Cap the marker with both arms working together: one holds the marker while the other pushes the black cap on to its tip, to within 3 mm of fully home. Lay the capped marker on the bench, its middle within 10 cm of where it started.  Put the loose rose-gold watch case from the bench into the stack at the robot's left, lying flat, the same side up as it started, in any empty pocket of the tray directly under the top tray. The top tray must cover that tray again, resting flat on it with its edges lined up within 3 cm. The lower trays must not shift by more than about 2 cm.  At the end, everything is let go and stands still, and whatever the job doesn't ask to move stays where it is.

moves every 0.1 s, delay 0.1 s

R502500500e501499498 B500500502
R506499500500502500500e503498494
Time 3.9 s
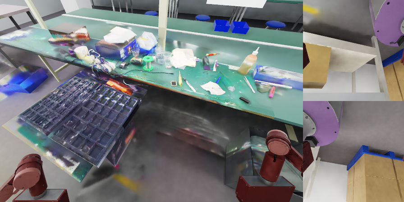C550 R600664242496582443600504499092e663616220 L399673232501581441600499501092e356629198 E500550

R514499498500505499500e507495487
R523499496499507498500e511491480
R531497494499508498500e515486475
R539495492499510497500e518481470
R547492491499512495500e520475467
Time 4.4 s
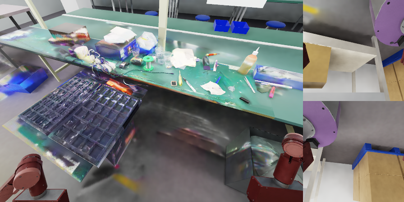C550 R613663239491582443599500485092e670609209 L399673232501581441600499501092e356629198 E500550

R555488490499512493500e522468466
R562483489500512492500e523460466
R568476489501511491500e523453466
R572468491501510488500e522445471
R574459495502508487500e521438478
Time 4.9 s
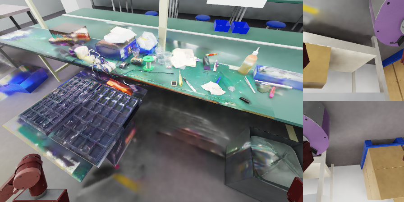C550 R643654235491583445593487466092e680590194 L399673232501581442600499501092e356629198 E500550

R574450501503505486500e519432485
R570442508503503484500e515427496
R563436519504499484500e512424508
R560425533506497484500e504423515
R548421544504492484500e501412532
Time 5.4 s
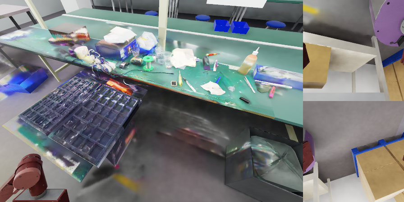C550 R676628240510586451586467460092e688561191 L399673232501581442600499501092e356629198 E500550

R535412569507488484500e498379551
R510422579502487486500e492341567
R491421602498479486500e483318592
R489427593495483487500e483315588
R469424611490480486500e473295614
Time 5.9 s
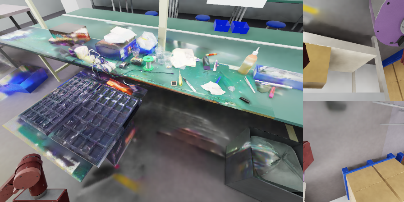C550 R687608256527592471587464467092e688569198 L399673232501581442600499501092e356629198 E500550

R470428604487483486500e473293611
R471433590484489487500e474286604
R473436583481492487500e475282600
R473436582481492487500e475282600
R473436582481492487500e475281599
R473436582481492487500e475281599
R473436582481492487500e475281599
R474436581481492487500e475281599
R474436581481492487500e475281599
R474436581481492487500e475281599
R474436581481492487500e475281599
R474436581481492487500e475280598
R474436581481492487500e475280598
R474436581481492487500e475280598
R474436581481492487500e475280598
R474436581481492487500e475280598
R474436582481492487500e475281599
R474436581481492487500e475280598
R474436581481492487500e475280599
R474436581481492487500e475281599
R474436581481492487500e475280598
R474436581481492487500e475280598
R474436581481492487500e475280598
R473436582481492487500e475281599
R474436581481492487500e475280598
R474436581481492487500e475280598
R474436581481492487500e475280598
R474436581481492487500e475281599
R474436581481492487500e475280598
R474436581481492487500e475280598
R474436581481492487500e475281599
R474436581481492487500e475280598
R474436581481492487500e475280598
R473436582481492487500e475281599
R474436581481492487500e475281599
R474436581481492487500e475280598
R474436581481492487500e475280598
R474436582481492487500e475280599
R447429617481482486500e462272632
R414427650482471487500e447269666
R377431680482461489500e430270698
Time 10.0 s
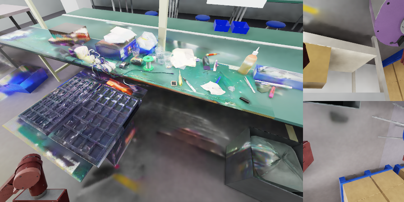C550 R684605266532593485590465476092e687574203 L399673232501581442600499501092e356629198 E500550

R346445678474463490500e417259711
R312459682469458493500e402259728
R286472670462460495500e392251732
R267482653456461497500e387242730
R244491639450461499500e382239730
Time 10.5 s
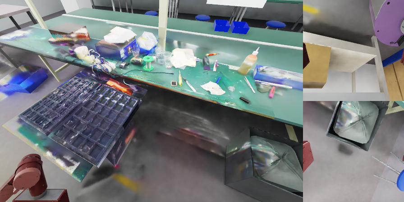C550 R662606294532593520594467506092e672598226 L399673232501581441600499501092e356629198 E500550

R240494613444465500500e390225717
R238495591439468500500e403215706
R246493564434473502500e430199689
R259492537430477505500e477182669
R276489520429480507500e536169654
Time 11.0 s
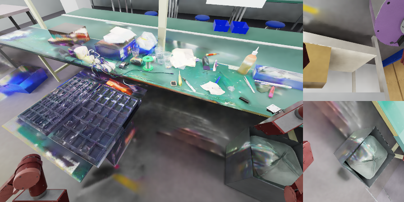C550 R616616318523590536584463538092e616626252 L399673231501581441600499501092e356629198 E500550

R322476514434485508500e610161646
R405460520445495505500e702163651
R469457542459505495500e790184665
R490455553464506490500e819196672
R490455553464506489500e820196673
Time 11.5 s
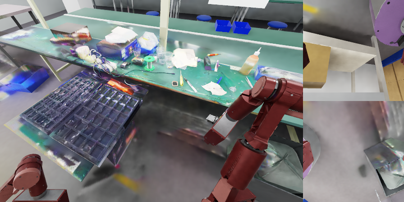C550 R565623308505599512574488566092e550622248 L399673231501581441600499501092e356629200 E500550

R490455553464506489500e820196673
R490455553464506489500e820196673
R490455553464506489500e820196673
R490455553464506489500e820196673
R490455553464506489500e820196673
R491455553464506489500e820196673
R491455553464506489500e820196673
R490455553464506489500e820196673
R490455553464506489500e820196673
R490455553464506489500e820196673
R491455553464506489500e820196673
R500500500500500500500 L507487509501508500500
L515475516502516500500
L524463526504524500500e506496569
L528454531504530500500e496477597
L528451535505532499500
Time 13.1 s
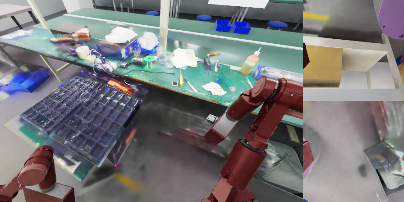C550 R566623308506599513574488566092e550622248 L407661239486582445597499474092e360628219 E500550

L529452536505532499500
L533456538505532498500e529456595
L536459539504532498500e537452585
L539464540504532498500
L542468541504532497500
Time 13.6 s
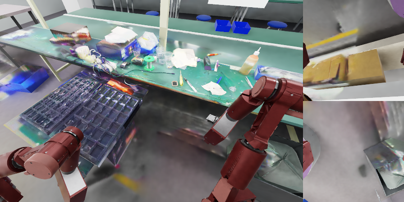C550 R565623308506599513574488566092e550622248 L424638258462587468565500424092e371608266 E500550

L545473541503531497500e548455548
L547476542502531497500e544451542
L548480543502530497500
L549483543502530497500
L550485542501530497500e535452521
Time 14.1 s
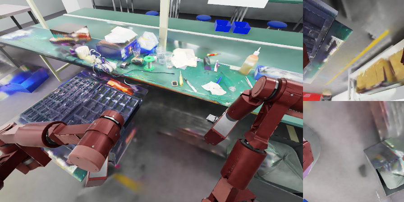C550 R565623308506599513574488566092e550622248 L448625280457590495511499401092e395587288 E500550

L550485541501530497500e529447519
L549483543501529497500
L549484542500529497500
L550485541499530497500e524465505
L550485541499530497500e523468503
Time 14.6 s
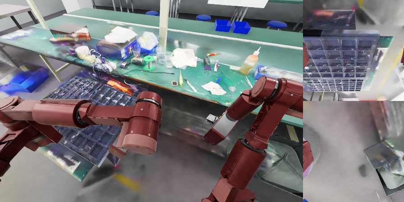C550 R565623308506599513574488566092e550622248 L477617305468593518449499414092e413565295 E500550

L549484542499529497500
L549484541498529497500
L549484541498529497500
L550485541498529498500
L529491523499516499500
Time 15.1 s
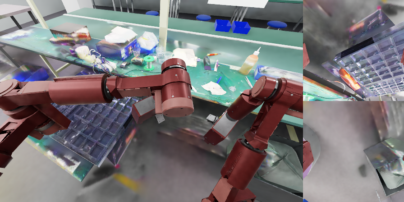C550 R565623308506599513574488566092e550622248 L501610325484595527413500450092e423554295 E500550

L507497505
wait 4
B503496500
B507492500
B510488500
B512486500
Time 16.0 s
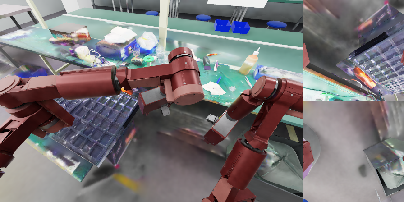C550 R566623309506599513574488566092e551622248 L506608330487595528409500458092e427551295 E500550

B513485500
B513484500
B513484500
B514484500
B514484500
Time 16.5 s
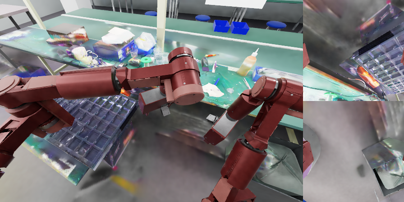C549 R567622310506599512574488566092e552620249 L508607331487595528409500458092e429550297 E500550

B514484500
B514484500
B513484500
B513485500
B513485500
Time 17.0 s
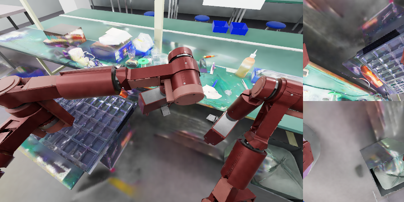C549 R567622308506599513574488566092e551621247 L507607329487595528409500458092e428550294 E500550

B514485500
B514484500
B514484500
B514484500
B513484500
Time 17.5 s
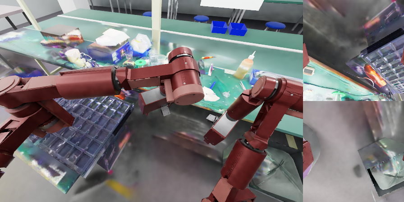C550 R566623307506599512575488565092e550622247 L506608328487595528409500459092e427551295 E500550

B513484500
B513484500
B514484500
B514485500
B514485500
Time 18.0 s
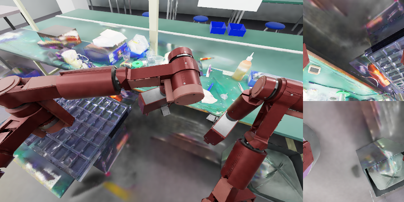C549 R567617305506599512575488565092e550616245 L507602327488595529409500459092e428545294 E500550

B514485500
B513484500
B513484500
B513484500
B514484500
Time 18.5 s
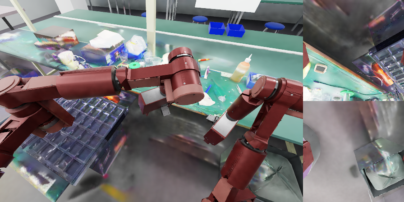C550 R567625312505599513573488567092e552623251 L507610332487595528410500457092e429553297 E500550

B514484500
B514484500
B514484500
B513484500
B513485500
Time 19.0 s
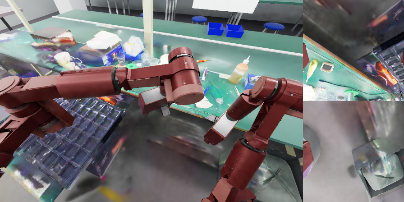C550 R565622308506599512574488566092e549621247 L505607329487595528409500458092e426550295 E500550

B513485500
B513485500
B514484500
B514484500
B514484500
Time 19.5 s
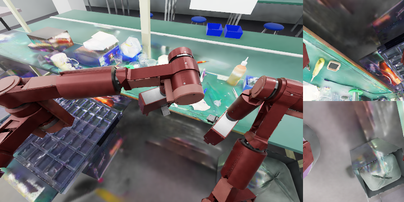C549 R563622308505599513574488567092e548621248 L503607329487595528410500457092e425550294 E500550

B514484500
B513484500
B513484500
B513484500
B514484500
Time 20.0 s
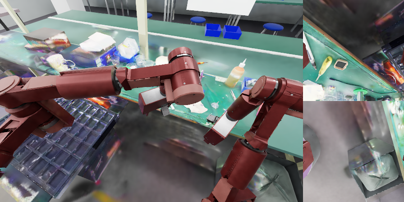C549 R567622309506599513574488566092e552621249 L507607330487595528409500458092e428550296 E500550

B514485500
B514485500
B514485500
B513484500
B513484500
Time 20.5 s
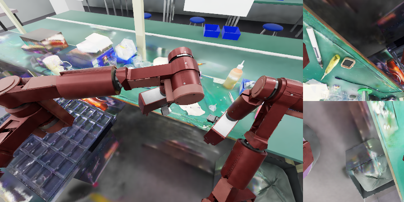C549 R564622308506599512574488566092e548621248 L504607330487595528409500458092e425550296 E500550

B513484500
B514484500
B514484500
B514484500
B514484500
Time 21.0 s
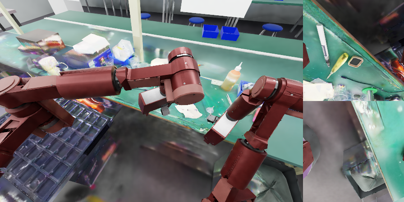C550 R564623309506599512575488565092e547622249 L504608331488595528409500459092e425551298 E500550

B513484500
B513485500
B513485500
B514485500
B514484500
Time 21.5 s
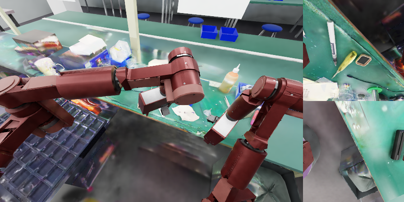C550 R566622309505599513574488567092e551621249 L506607330487595528410500457092e427550295 E500550

B514484500
B514484500
B513484500
B513484500
B513484500
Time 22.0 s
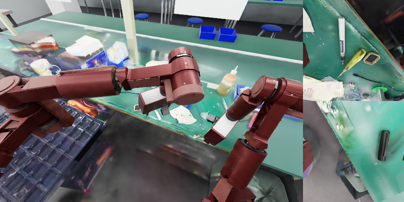C549 R569622309506599512575488566092e553621249 L509607331487595528409500459092e430550297 E500550

B514484500
B514485500
B514485500
B514485500
B510488500
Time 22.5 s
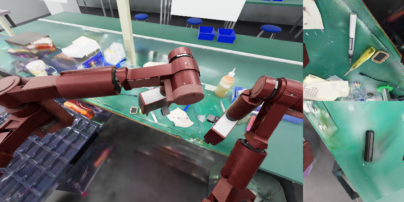C549 R567623309506599512575488565092e551622248 L507608331487595528409500459092e428551297 E500550

B507492500
B504495500
hold
hold
hold
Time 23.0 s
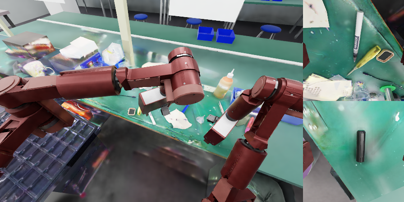C549 R561623306506599512575488564092e544622246 L501608329488595529408500460092e421551296 E500550

hold
R503496512509494504500
R505491524517488507500
R509490525519485508495
R513491524519484508495e530516499
R521492522518483507500e544520502
R530493519517481505500
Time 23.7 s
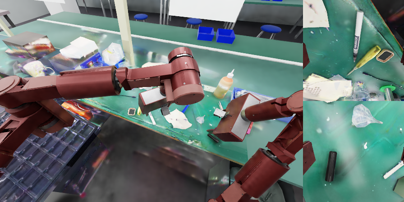C549 R565618318487590541560475576088e552626244 L501608329488595529408500460092e421551296 E500550

R541494513516480503500
R548496508516480501500e562518498
R554498502514484498494e574519492
R559501496511486495494
R557501491509488494495
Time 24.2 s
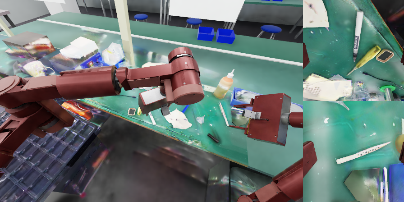C549 R589616323468576557532452582084e580634242 L501608329488595529408500460092e421551296 E500550

R556501488508491494500e568509474
R556501486507494493500e574508462
R557503483506495491500
R555503481506496491495
R554502480506498491500e544498457
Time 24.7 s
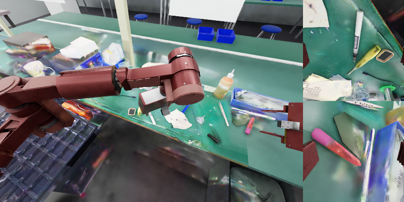C549 R618616316469572562512438578079e608637228 L501608329488595529408500460092e421551296 E500550

R553501479505500491500e544497451
R554502477504500490500
R553501476504501491500
R552500476504502491500
R551499475504503491494e521492457
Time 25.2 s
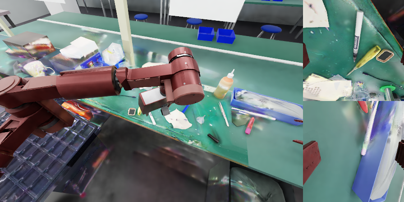C549 R645616304481570569500430571077e624635209 L501608329488595529408500460092e421551296 E500550

R551498473503503491494e520490455
R550496471502504490495
R549493471502505491500
R547489470500505490500e518486470
R545485469498505490500e523482469
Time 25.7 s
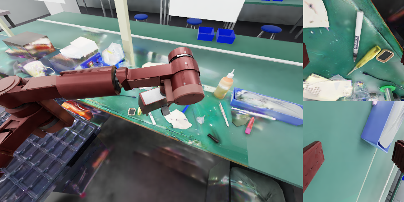C549 R674613288500568573492427568069e634629191 L501608329488595529408500460092e421551296 E500550

R540478468494505490495
R536471468491505489495
R524461470487505489500
R514454471483505490500e558442488
R498451479479505492500e565423494
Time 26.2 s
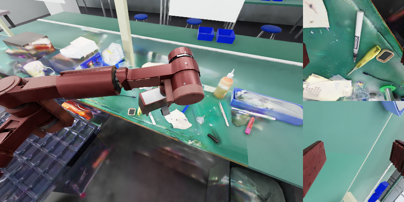C549 R689598273518578560487442580065e651613184 L501608329488595529408500460092e421551296 E500550

R485451486477506493500
R473456495477507495494
R464461502478509497494
R457474512481510497495e528386523
R453485519485511497500e513389529
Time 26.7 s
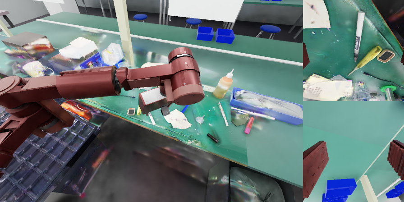C549 R676576269530593522499477597059e678567190 L501608329488595529408500460092e421551296 E500550

R454503525490511497500
R458514530495512495500
R477511517497506497500
R494503504
hold
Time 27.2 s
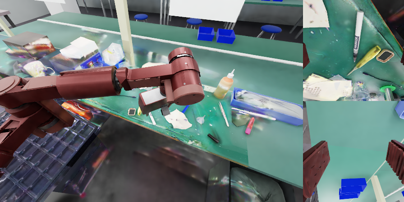C549 R658578280536593505515489598058e679528205 L501608329488595529408500460092e421551296 E500550

hold
hold
R484512512501505497500
R468523524502511495500
R462529528501510494494
R463531529502509494494
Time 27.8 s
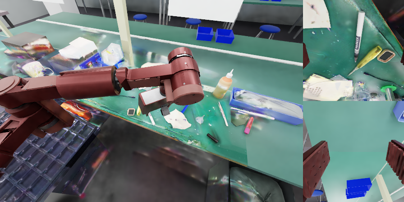C549 R648585288542591502528485595054e674519218 L501608329488595529408500460092e421551296 E500550

R462531527502509495495
R461531526501509496500 Le499491500
R458530524501509497500 Le499490500
R456528523501509498500
R454527521500509499495
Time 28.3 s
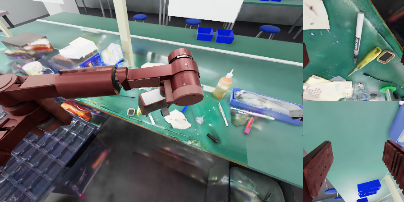C549 R630600300548588497543480588050e660511247 L501608328488595528408500460092e421549296 E500550

R452525520500509500495
R450522517500508502500
R449521515499508503500
R447518513499509504495 Le499491500
R445516512499508505500 Le499491500
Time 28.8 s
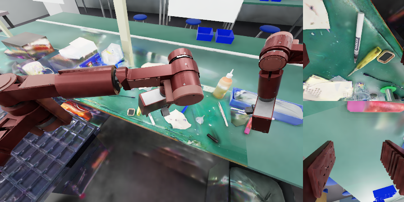C549 R604612310544589489558481579045e641515271 L501608328488595528408500460092e421549296 E500550

R444512510499508507500
R444510507499508508500
R443508505499507509500
R442506504499507510500
R442503503500508512494e483517513 L498507498500503500467
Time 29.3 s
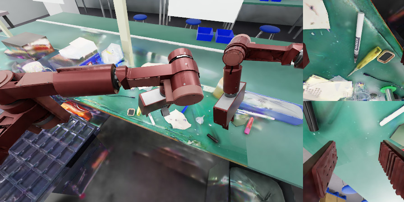C549 R572618315527595482573493568042e626523283 L501608328488595528408500460092e420548296 E500549

R442501502500508512494e486517511 L495514495501505500467
R470507497500504507500 L493520499501505500463e487505502
R497513492 L492524503500505500473e487507502
R509515491 L493522508500503500490
R508515491 L495519512
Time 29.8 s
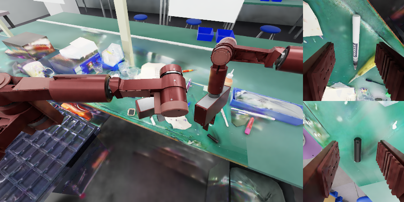C549 R558621314515597481577501563037e623528287 L498617329490595530406501467038e416550297 E500549

R505508495 L497510508
R501502499 L498503502
hold
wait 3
R503506497500500500494 L498504506
R506512494500500500494 L496509512
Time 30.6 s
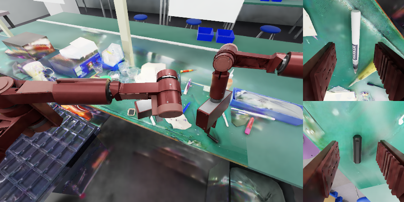C549 R559624312515597481577501563035e625530286 L497621331490595530405501468036e414552297 E500549

R507517492500499500494 L493513519499499501500
R507520493 L490516523
R505518495 L491518520500499500495
R503515497 L493519516500499500495
R501511499 L496518509
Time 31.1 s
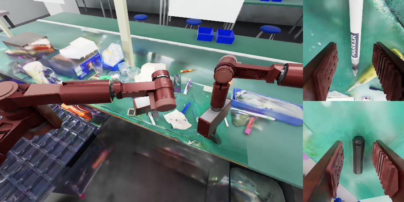C549 R562633309515597481577501564028e628533285 L494629341490595529406500467033e413556297 E500549

R500509499 L498516504
R500504500 L499512502
L500509501
L500505500
hold
